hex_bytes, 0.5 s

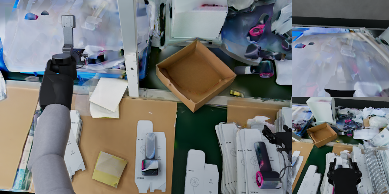R 417 894 265, -1 72 70, 100 -1 2, 54. L -265 1016 648, 1 70 72, 100 0 -1, 28. Camera 1052, 0 92 39, 100 0 0

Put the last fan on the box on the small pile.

80080080080080080038F8957F972D800800800FFF
